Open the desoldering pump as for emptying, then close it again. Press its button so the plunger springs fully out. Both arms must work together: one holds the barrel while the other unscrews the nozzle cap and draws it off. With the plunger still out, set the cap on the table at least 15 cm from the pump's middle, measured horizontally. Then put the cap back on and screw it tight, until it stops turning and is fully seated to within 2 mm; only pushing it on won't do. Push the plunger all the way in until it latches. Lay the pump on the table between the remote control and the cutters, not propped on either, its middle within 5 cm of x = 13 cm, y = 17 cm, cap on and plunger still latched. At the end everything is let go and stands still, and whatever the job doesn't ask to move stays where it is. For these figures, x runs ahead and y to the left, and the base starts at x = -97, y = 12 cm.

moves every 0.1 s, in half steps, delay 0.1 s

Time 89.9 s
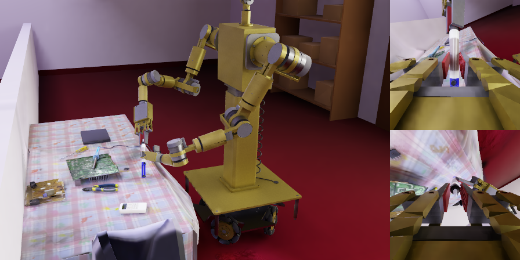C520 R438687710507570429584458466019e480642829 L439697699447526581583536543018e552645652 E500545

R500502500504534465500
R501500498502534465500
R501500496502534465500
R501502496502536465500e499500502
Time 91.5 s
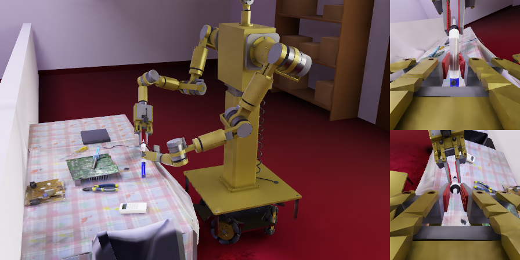C520 R438688710506571430409475467019e490643818 L439697699447526581583536543018e552645652 E500545

R498500499502524477500
R498500499504546453500
R501500498503552446500e502500494
R499500497503554446500e499502504
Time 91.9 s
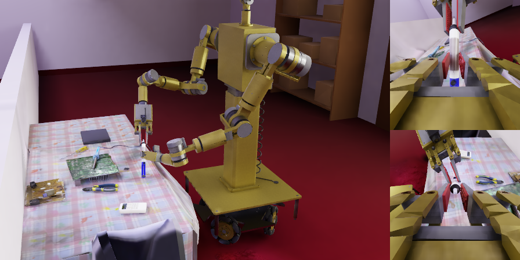C520 R438687709506571430401497488020e492643816 L439697699447526581583536543018e552645652 E500545

R500502500504530472500
R500500500502506494500
hold
hold
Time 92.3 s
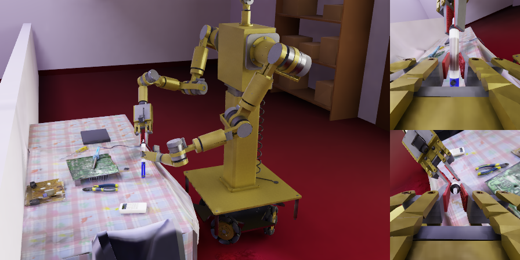C520 R438688709506571430401515506019e491643816 L439697699447526581583536543018e552645652 E500545

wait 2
R501500498498500499519
R501500498498500499519
R500500500500502500516
R500500500500500500505
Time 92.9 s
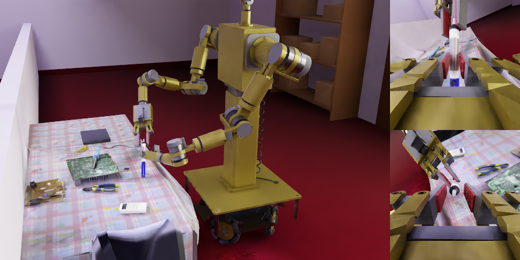C520 R438687709506571429401515507035e491643816 L440697700447526581583537543018e552645652 E500545

hold
hold
hold
R499492508
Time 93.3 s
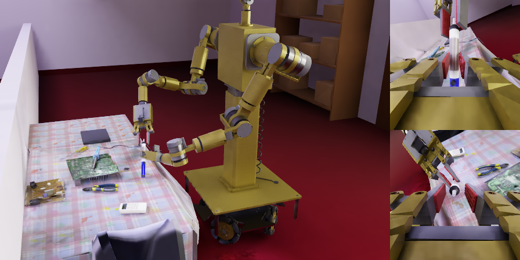C520 R438687709506571429401516507037e491643816 L440697700447526581583537543018e552645652 E500545

R498484518
R497482520e477504534
R497482520e472504541
R497484525 Le508504484
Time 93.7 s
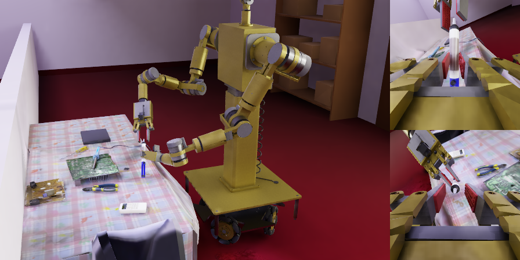C520 R438684712506570429402516507037e489644820 L440697700447526581583537543018e552645652 E500545

R497482520 Le509504480
R498484516 L503504499
R504494508504490512464e484500522 L495500496497488490490
R511502500506480524464e478498524 L489502494495474483490
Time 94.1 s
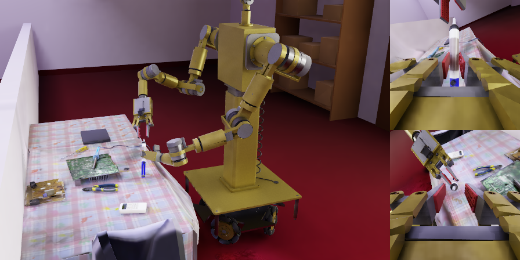C520 R438681716506571430401514505031e487644824 L439697699446527580583535544018e554646652 E500545

R513506498507476528474 L493500502495472483490
R513508498507476528494 L492498504495472483490e563532519
R514508497507476528500 L488494504495472483490e555526507
R516506497507476528500e478494524 L495500507493476483490
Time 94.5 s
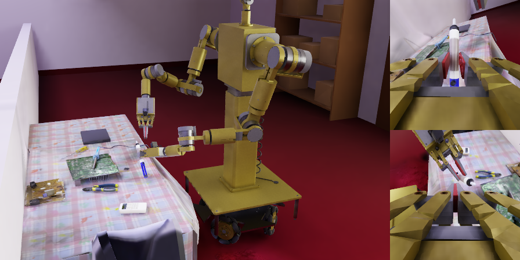C520 R441682716503575434401494488000e484643827 L436697697434539564575525561018e566653661 E500545

R515506499507476528500e473492526 L492494510495476483490
R513508500507476528500 L491492514497474484490
R513506498507476528500 L488490515497474484490e512504536
R513506498507476528500 L488490515497474484490e506500525
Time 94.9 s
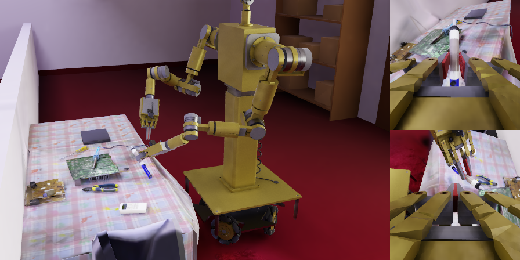C520 R444683715499579438408475470000e480642830 L434699694429552547563518576018e571654672 E500545

R514506497507478528500 L489492513495476485490
R514508497507478528500e487494512 L489490519495476483490
R516506497507476528500e488496510 L487488519497476484490e484498496
R513508500507476528500 L485488518495478485490e478498479
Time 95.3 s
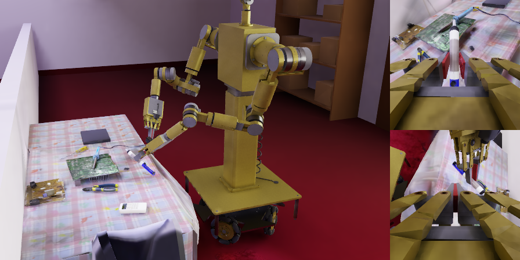C520 R447684714492580441422458453000e479642832 L432699692429564528546513588018e569653679 E500545

R514506497507476528500 L486492516495478485490
R513508498507476528500 L485492518495478485490
R514506497507476528500e522516493 L484492520495478485490e446482472
R513508498507476528500e532522488 L485492518495478485490e436476466
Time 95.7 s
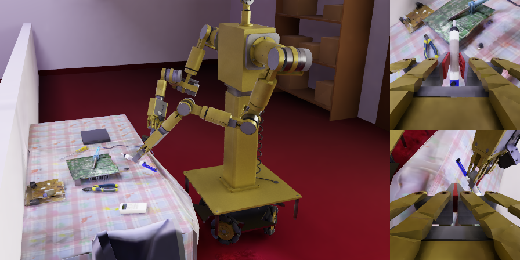C520 R449685714485581443443446438000e478642833 L430699690435575510527511595018e561650677 E500545

R521506495506476525500 L487496512494478483490
R516506497507476526500 L486496514495478483490
R514508497507476528500e530518494 L484496515495478483490e412442466
R514508497507476528500e543528492 L487500512494478483490e404426460
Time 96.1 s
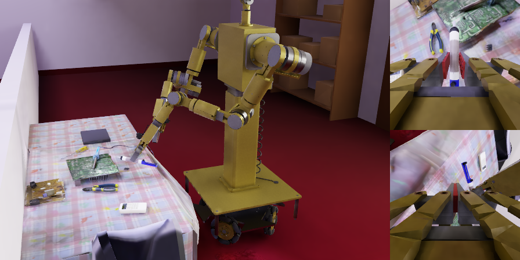C520 R452686713479580444467440427000e481644832 L428699689446584494508512599018e546641673 E500545

R520508497506478524500 L485498505492478482490
R516506497506478525500 L487500501492476482490
R513506499507476528500e531518503 L490498505495488490490
R515508499507476528500e542524501 L495500496
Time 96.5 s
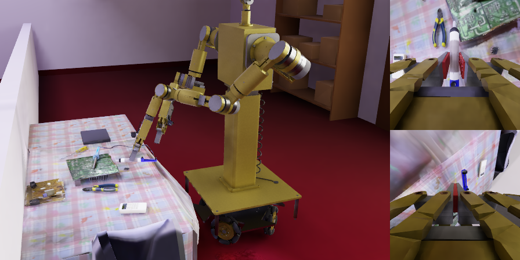C520 R455687712472577443494439421000e486647832 L425698689460589481490517598018e527623668 E500545

R518508496506478525500 L504510506
R516508497507476528500 L506512507
R514508497507476528500e529516508 L506512507
R514508497507476528500e549524505 L506512507
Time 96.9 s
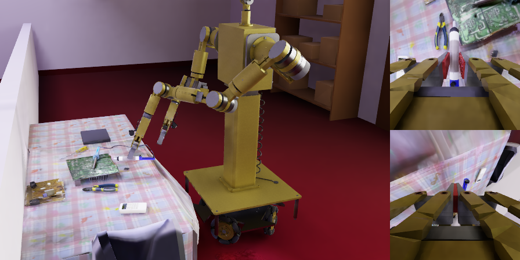C520 R458688712467574441521445419000e491650834 L424697689460589480490517598018e525620668 E500545

R515508493506478525500 L503508503
R510510489507478526500 L501506503
R505512481507478526500e536514496
R503512474506478524500e532512493
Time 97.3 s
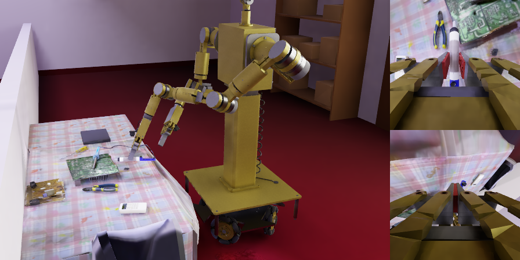C520 R460689710462569438545456423000e498654835 L425698690460590481491517598018e525620667 E500545

R502510484503486516500
R500508483503488516500
R499510478506484519500e521506490
R499508478505484517500e532508488
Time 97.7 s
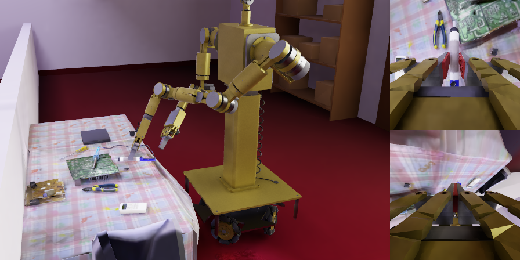C520 R460691705460565436561466428000e501655834 L425698690460590481492517598018e525620667 E500545

R501508481503488514500
R498508482503488514500
R500508483503488514500e527506491
R498506487503490514500e540510489
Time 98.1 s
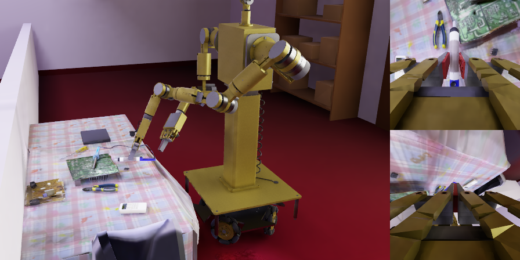C520 R460692700460563433571476434000e504655832 L425698690460590481492517598018e525620667 E500545

R501508485503492510500
R498506487503492510500
R498506489503492510500e526504493
R500506489503492510500e536506490
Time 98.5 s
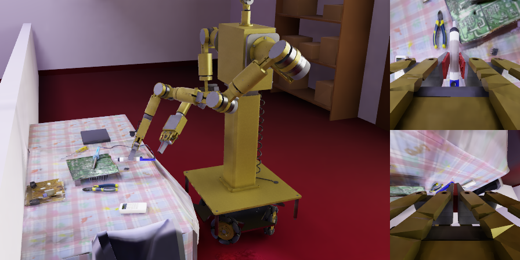C520 R459694698459561432577484439000e508656831 L425698690460590481492517598018e525620667 E500545

R502506490500494506500
R499504491502494507500
R498502495502496505500e517502494
R499502496501496504500e524504494
